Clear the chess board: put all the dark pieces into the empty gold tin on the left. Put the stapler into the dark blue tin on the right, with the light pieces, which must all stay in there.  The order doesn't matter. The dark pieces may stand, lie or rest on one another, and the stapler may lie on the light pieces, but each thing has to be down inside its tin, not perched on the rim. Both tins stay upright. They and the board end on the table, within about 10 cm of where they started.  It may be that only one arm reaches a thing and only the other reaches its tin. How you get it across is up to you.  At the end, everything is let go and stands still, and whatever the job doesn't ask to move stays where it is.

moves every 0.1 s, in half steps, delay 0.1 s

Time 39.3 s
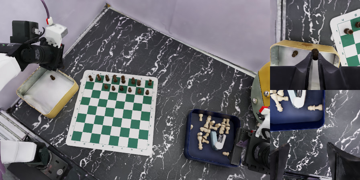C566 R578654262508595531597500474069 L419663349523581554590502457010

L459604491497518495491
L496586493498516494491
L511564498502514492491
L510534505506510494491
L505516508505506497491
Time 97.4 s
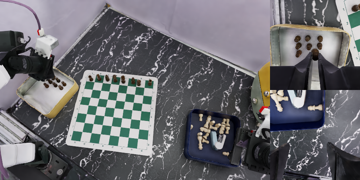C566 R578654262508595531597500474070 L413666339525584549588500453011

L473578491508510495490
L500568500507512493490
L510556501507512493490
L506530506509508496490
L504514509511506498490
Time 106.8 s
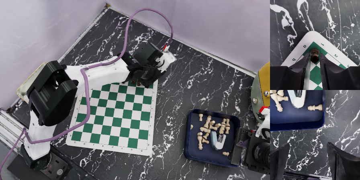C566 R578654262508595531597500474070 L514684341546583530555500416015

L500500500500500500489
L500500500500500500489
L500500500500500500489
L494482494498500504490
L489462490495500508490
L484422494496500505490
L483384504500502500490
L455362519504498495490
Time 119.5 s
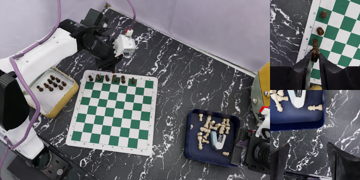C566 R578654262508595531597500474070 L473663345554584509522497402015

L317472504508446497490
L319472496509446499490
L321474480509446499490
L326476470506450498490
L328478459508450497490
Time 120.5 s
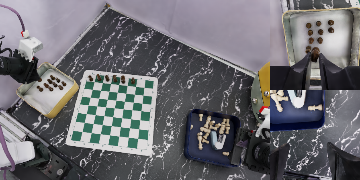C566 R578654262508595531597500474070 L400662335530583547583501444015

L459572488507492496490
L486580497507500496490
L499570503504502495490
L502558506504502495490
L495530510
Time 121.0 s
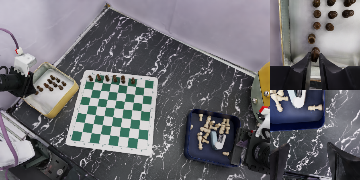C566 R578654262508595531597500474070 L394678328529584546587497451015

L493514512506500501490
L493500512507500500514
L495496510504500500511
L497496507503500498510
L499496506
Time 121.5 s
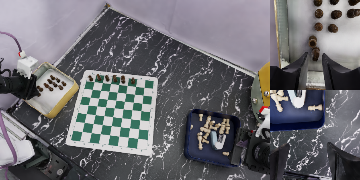C566 R578654262508595531597500474070 L393681329528584547587499451026

L498496504
L498496504
L498496504
L500496504
L500496504
L500496504
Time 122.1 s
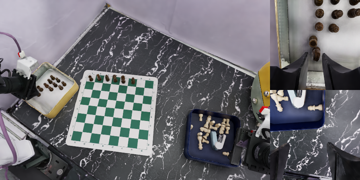C566 R578654262508595531597500474070 L393681329529583547587498451025

L500496504
L498496504
L498496504
L498496504
L498496504
L498496504
L498496504
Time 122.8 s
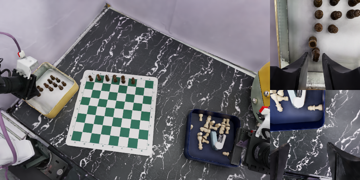C566 R578654262508595531597500474070 L393681329529583548587498451025

hold
hold
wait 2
L503482491493494497500
L506462484488488496500
L513422501487478499500
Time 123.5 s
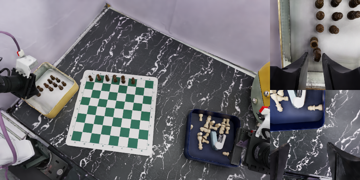C566 R578654262508595531597500474070 L393679330529583548587497451025

L519390519489470502500
L553366556497468507500
L581358581503466508500
L613402582503464505500
L625446576503458501500
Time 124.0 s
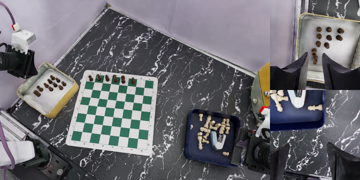C566 R578654262508595531597500474070 L402656343523581554591501458025

L632518553496454498500
L635560544496452498500
L637580524500458500500
L638596504501464502500
L607592488502470503500
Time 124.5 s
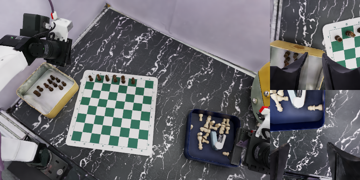C566 R578654262508595531597500474070 L437662350519583552595498468025

L577580486503476505500
L534550494505478504500
L508528505507480503500
L495514508508484502500
L492510505508488505500
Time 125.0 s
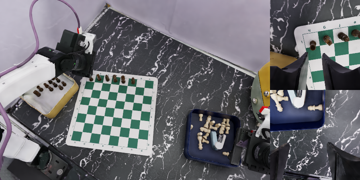C566 R578654262508595531597500474070 L449672347516585551596498473025

L489512502506490506500
L487510501504490507500
L487510501504490507500
L486510500504490507500
L488510500503492505500
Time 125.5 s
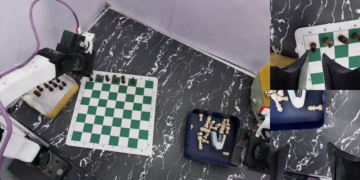C566 R578654262508595531597500474070 L448673347514584552597498476025

L493504500503496505500
hold
L501496502
hold
hold
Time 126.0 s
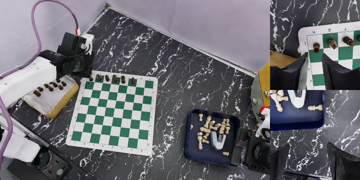C566 R578654262508595531597500474070 L447674347511583554598501478025

hold
L505506504503500498500
L509514511507500496500
L508532509505500497500
L507546507502500499500
L504552502
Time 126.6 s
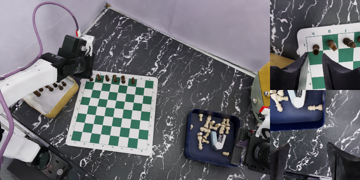C566 R578654262508595531597500474070 L448677348512582556598500478025

L502554499496500500500
L502536499
L502520503
L503510505
L502508503
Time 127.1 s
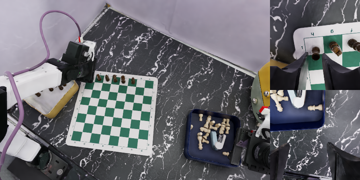C566 R578654262508595531597500474070 L448683347512583554598501478025

L501508502
L500508500
L500510500
L500508500
L500506500
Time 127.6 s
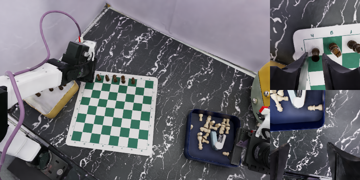C566 R578654262508595531597500474070 L448684347512583554598501478025

L502502499
hold
hold
L500498500500500500475
L500498500500502500475
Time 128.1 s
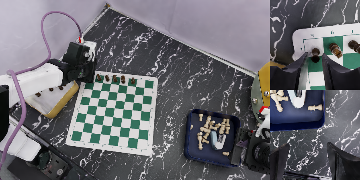C566 R578654262508595531597500474070 L448684347511583554598501478015

L500498500500502500485
L500498500500502500489
L502498499500502500489
L502498499498502501489
L497484492495502503490
L492470484491500504490
L494432483491504504490
L497396488495508503490
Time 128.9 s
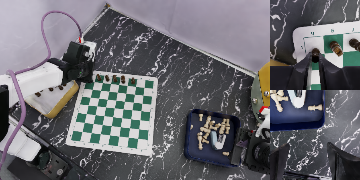C566 R578654262508595531597500474070 L447684346510585551598501478012

L493366490502520496490
L487358484506530494490
L446392461504542495490
L408426445503546498490
L371472436507544500490
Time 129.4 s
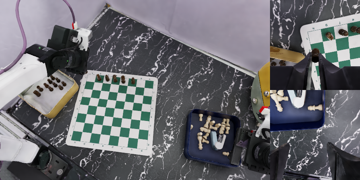C566 R578654262508595531597500474070 L442661345520582553594499465012

L357508430509542503490
L373556437505534504490
L392582455504528502490
L441592471500524500490
L472588487502520496490
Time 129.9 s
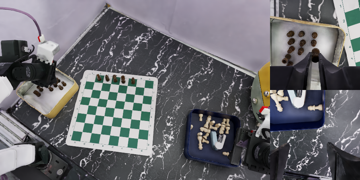C566 R578654262508595531597500474070 L414671333524583550590500457012

L501568497504518495490
L509556499504514495490
L505534504503508498490
L500518507
L500508507504502500514
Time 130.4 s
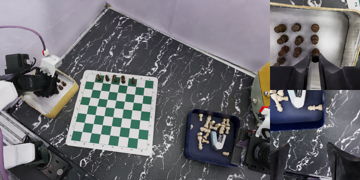C566 R578654262508595531597500474070 L414682331527584547588498452012

L499504503503502498514
L502504499502502499513
L502504499
L501504497
L501504497
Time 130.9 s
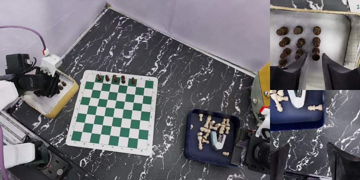C566 R578654262508595531597500474070 L414682332527583548588500452025

L501504497
hold
hold
hold
hold
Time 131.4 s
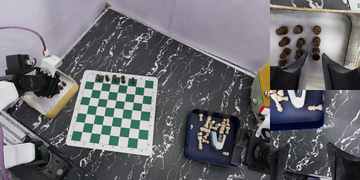C566 R578654262508595531597500474070 L414683332527583548587500451025

hold
L503482486492498498500
L503464475486496497500
L501420487487486499500
L500374512494478502500
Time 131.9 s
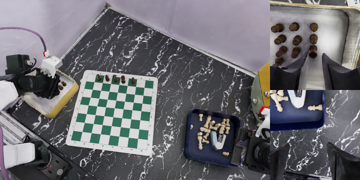C566 R578654262508595531597500474070 L414681329528585543587496451025

L527338561506470506500
L558332589510466508500
L611374598509466503500
L636420600507462500500
L653500563499462498500
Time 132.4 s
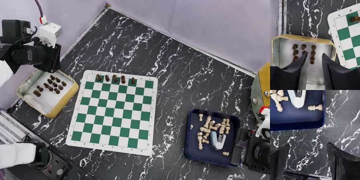C566 R578654262508595531597500474070 L430653348524580555591501459025

L661544539499466498500
L634568511500472500500
L605574501506476501500
L549568499507478503500
L513562501505480504500
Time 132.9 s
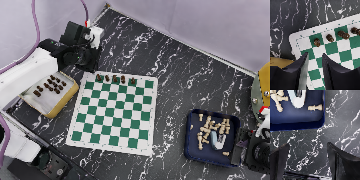C566 R578654262508595531597500474070 L458668346521585549593499462025

L497536509507482503500
L499516513507486500500
L500500514508490502500
L500496514508492502500
L498496511507492503500
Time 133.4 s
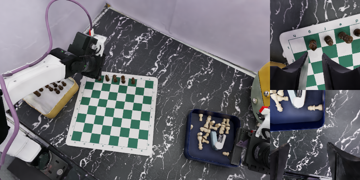C566 R578654262508595531597500474070 L458674346520585549594498466025

L497498509505492504500
L497498507505492504500
L497498507505492504500
L497498507505492504500
L496498505502494503500
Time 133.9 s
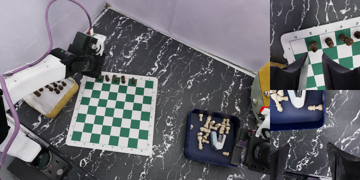C566 R578654262508595531597500474070 L457674347518584552595499468025

hold
hold
hold
L503496501
hold
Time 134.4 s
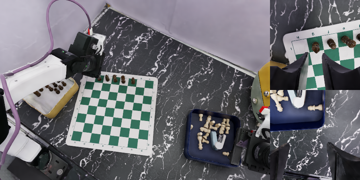C566 R578654262508595531597500474070 L457674347516584552595501470025

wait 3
L500496500
hold
L504504507503502498500
L509510513507502496500
L508528512505500497500
L505546508
L501554497500502500500
L496558491
L497540492
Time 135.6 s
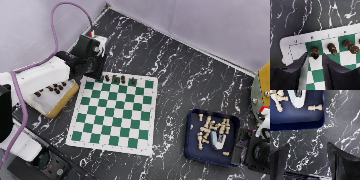C566 R578654262508595531597500474070 L457679348516584552595501470025

L498526497502500499500
L499516498
L499512498
L498512497
L498512497
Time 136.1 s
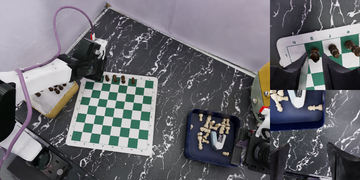C566 R578654262508595531597500474070 L457682348516584553595501470025

L498512497
L497512495
L498508497
L499504498
hold
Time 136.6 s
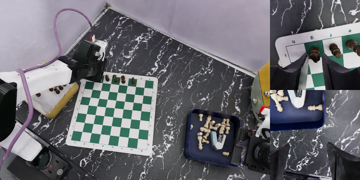C566 R578654262508595531597500474070 L457683347516584552595501470025

hold
hold
hold
hold
L499500498498502501475
L499500498498502501475
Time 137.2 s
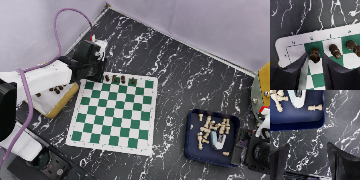C566 R578654262508595531597500474070 L457683348516583553595501470016

L499500498498502501484
L501500497498502501485
L501500497500500500485
hold
L494486487494506502490
L488470477491514504490
L461430468489520502490
L436392460490524499490
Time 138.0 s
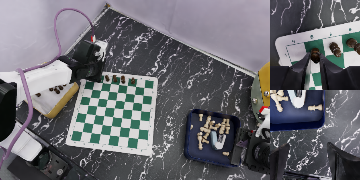C566 R578654262508595531597500474070 L457683346516585550594501467016

L403356465500524496490
L389340472509524492490
L383370466513526494490
L384408461511530495490
L384468453511532498490
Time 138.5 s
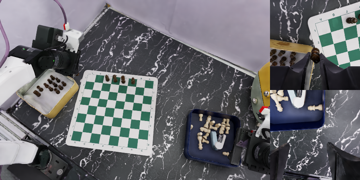C566 R578654262508595531597500474070 L434659342523583551591500459016

L385510451512532500490
L386560445507526500490
L391586449504520500490
L418588469505514497490
L443580485508512497490
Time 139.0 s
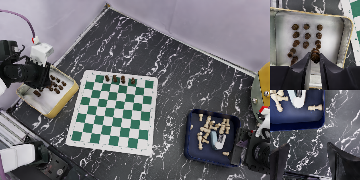C566 R578654262508595531597500474070 L408671330525584548590499456016

L478564500508514497490
L497554502507512496490
L503530508508508497490
L501516509508504497490
L500502512508502497514
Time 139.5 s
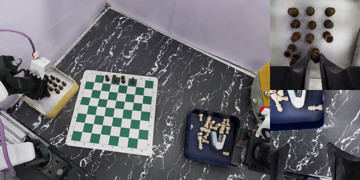C566 R578654262508595531597500474070 L405682328527585546588498452016

L501498509505502497510
L502498503505502497509
L502500503
hold
L504498502
